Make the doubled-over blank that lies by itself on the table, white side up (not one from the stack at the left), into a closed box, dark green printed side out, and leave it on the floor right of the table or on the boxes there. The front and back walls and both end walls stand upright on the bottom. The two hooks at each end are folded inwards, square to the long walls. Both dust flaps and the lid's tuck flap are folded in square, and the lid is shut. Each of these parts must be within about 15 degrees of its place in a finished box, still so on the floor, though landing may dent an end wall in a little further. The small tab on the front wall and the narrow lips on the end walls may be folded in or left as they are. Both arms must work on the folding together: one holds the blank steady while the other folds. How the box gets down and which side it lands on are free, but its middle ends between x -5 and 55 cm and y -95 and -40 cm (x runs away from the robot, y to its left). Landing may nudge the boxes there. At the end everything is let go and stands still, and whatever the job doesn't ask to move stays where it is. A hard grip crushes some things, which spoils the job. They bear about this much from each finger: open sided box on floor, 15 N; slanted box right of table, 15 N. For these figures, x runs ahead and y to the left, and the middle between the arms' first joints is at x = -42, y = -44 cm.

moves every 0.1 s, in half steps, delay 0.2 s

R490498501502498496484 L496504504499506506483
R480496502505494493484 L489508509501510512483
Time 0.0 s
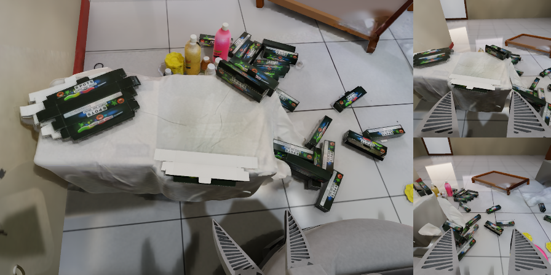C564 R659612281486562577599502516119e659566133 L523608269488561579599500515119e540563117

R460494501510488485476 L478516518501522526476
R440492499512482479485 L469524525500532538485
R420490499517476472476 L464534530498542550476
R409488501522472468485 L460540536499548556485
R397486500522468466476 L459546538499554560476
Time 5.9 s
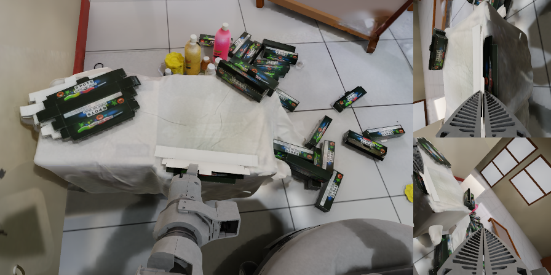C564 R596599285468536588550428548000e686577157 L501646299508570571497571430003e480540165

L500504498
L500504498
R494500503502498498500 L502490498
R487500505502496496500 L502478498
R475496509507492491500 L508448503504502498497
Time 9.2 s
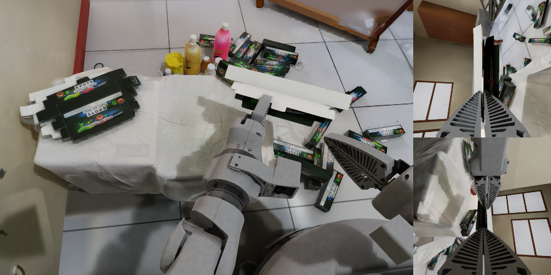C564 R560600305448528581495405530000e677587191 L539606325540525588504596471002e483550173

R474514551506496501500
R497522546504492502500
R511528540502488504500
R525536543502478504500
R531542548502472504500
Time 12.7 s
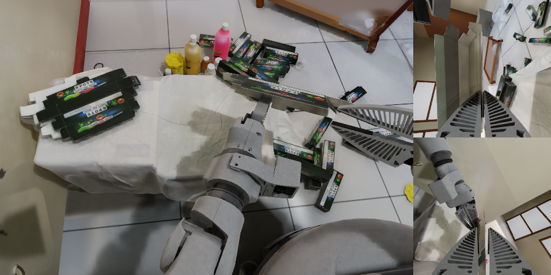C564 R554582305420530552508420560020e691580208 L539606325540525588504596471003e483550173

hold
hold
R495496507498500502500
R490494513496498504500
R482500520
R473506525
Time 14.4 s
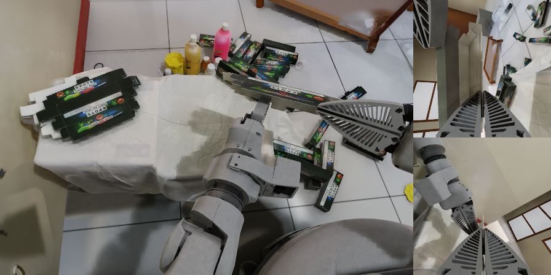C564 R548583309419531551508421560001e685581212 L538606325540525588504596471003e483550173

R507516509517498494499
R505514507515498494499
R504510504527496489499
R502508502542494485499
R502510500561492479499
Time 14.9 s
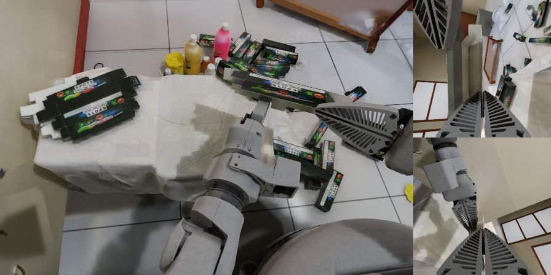C564 R549586310420527554502412547001e688580212 L538606325540525588504596471003e483550173

R502510498574490472499
R504514498578488469499
R504512502578488471499
R505514507578490471499
R505514507578490471499
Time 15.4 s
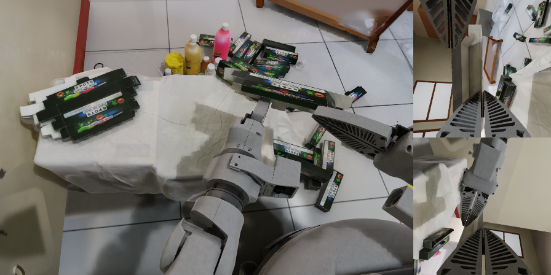C564 R548586309419510558479403488001e692577213 L538606325540525588504596471002e483550173

R507512511578490471499
R507508513578490471499
R505506513565492475499
R505504513550494482499
R501502508525496491499
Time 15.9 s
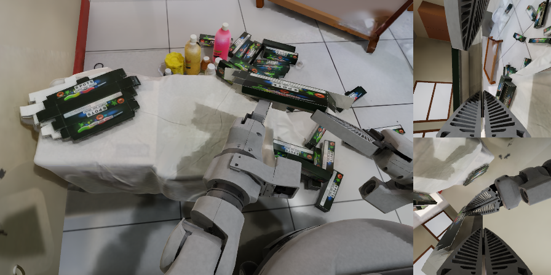C564 R549589308414493551462442428001e691576216 L539606325540525588504596471002e483550173

R502500504506498497499
Re497504494
R498502496e495506491
R499504494
R497502494
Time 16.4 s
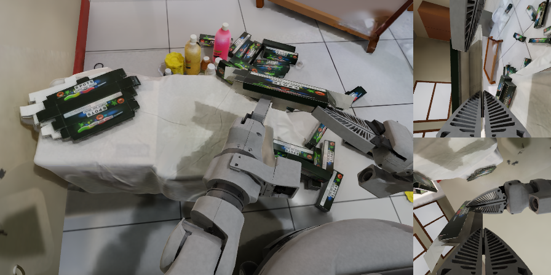C564 R549589309413490548460457419001e690576218 L539606325540525588504596471002e483550173

R498500496
hold
hold
hold
hold
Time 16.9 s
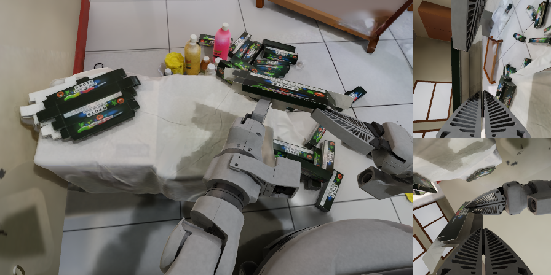C564 R549590308413490548461457419001e689577218 L539606325540525588504596471002e483550173

R500504498500502502499
R498510496498502502499
R500508498498502502514
R502504500498500500511
R502504502498500500508
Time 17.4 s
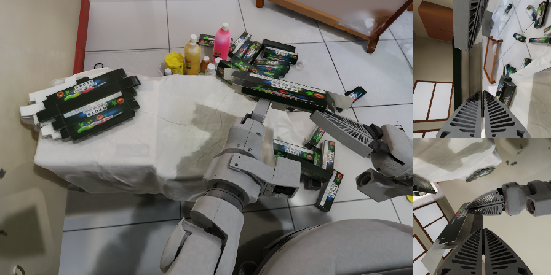C564 R548590307413490548461456419002e689577217 L539606325540525588504596471002e483550173

hold
R502502504
R502502504
R523504493
R544506481
R551508476477500507500
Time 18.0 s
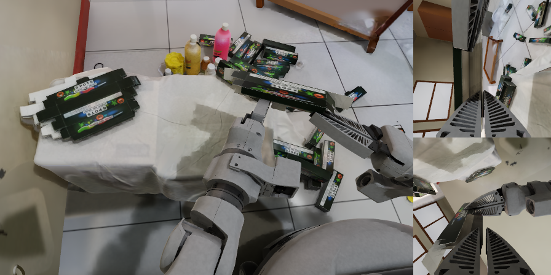C564 R549591307413490548461456419011e690577216 L538606325540525588504596471002e483550173

R549506478452498515500
R527496489423494523489
R513486508408494528489
R500482504440494517500
R499480506442494517500
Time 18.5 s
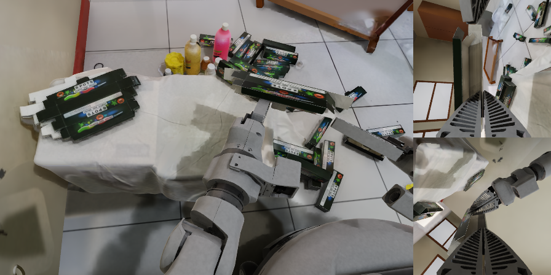C564 R559591306413499549470422445000e700572213 L539606325540525588504596471002e483550173

R501488508454496513500
R501480510446496516500
R501488508452498513500e501496510
R499478508446494518500
R499486506421494523500
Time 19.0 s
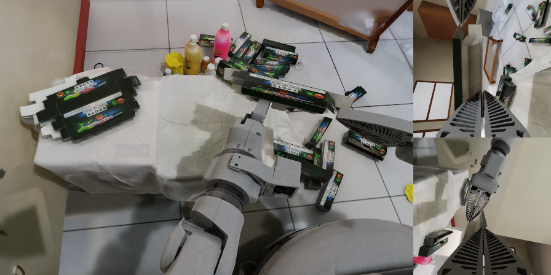C564 R560587310411509544485401491000e703568218 L539606325540525588504596471002e483550173

R501482512431496520500
R501484510450496516500
R499494506473498509500
R500496504494498501500
hold
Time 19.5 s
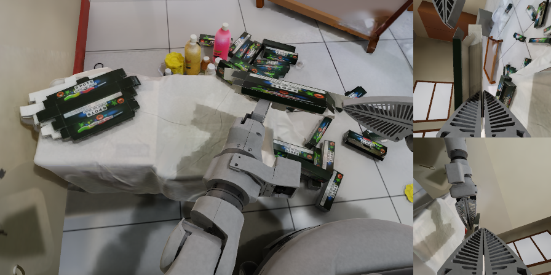C564 R560584313407515534501410543000e702566222 L539606325540525588504596471002e483550173

hold
hold
hold
hold
hold
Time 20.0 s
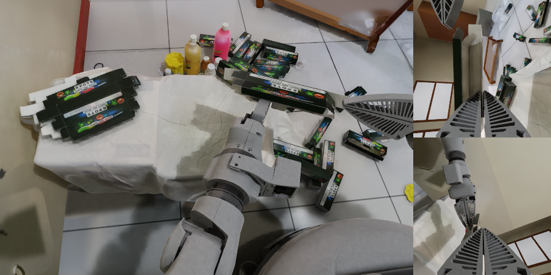C564 R560584313407515533501410544000e702566223 L539606325540525588504596471002e483550173

hold
R493502507496502500500
R486504513494502501500
R491518505
R497532492
R494532485
R489530487
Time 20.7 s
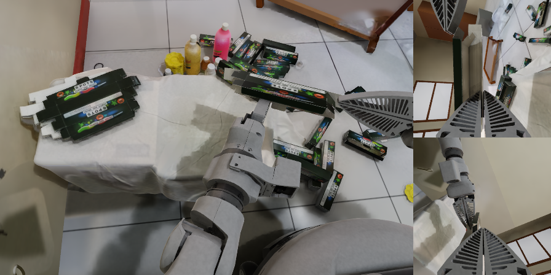C564 R559586314407515534502411546000e700567224 L539606325540525588504596471002e483550173

R487522490
R487520492
R489516495
R490510497
R512492497509500495500
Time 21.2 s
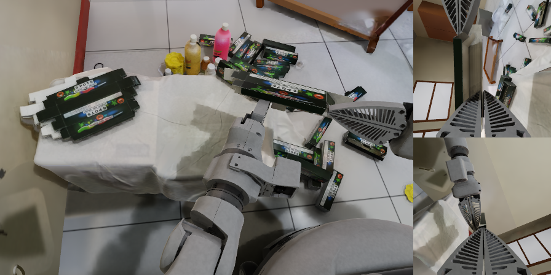C564 R556591313407515534502412547000e698569223 L539606325540525588504596471002e483550173

R534478498517498492500
R533466514513500495500
R519462526
R516484538
R519510544
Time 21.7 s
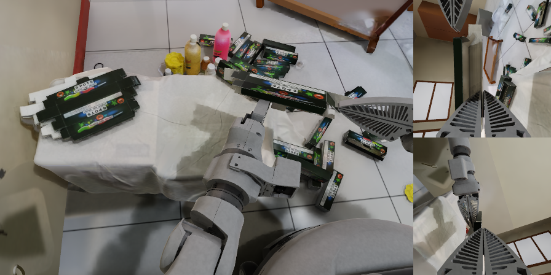C564 R560586314407516534499409541000e701567223 L539606325540525588504596471002e483550173

R514538522
R505548493
R494546485
R485536488
R480520496
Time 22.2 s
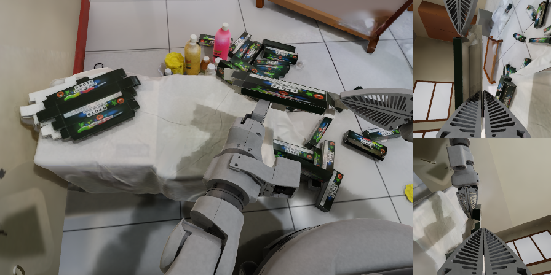C564 R563591320407515535500409540000e699567225 L539606325540525588504596471002e483550173

R480514500e478516499
R505516493517496492500e497508492
R530522483534494486500
R541528481523498491500
R537528478506500499500
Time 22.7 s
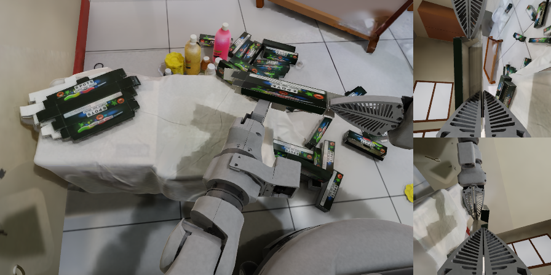C564 R562595319407516534496406533000e696570225 L538606325540525588504596471002e483550173

R518536480
R504544486
R483536494
R470524499
R479486506
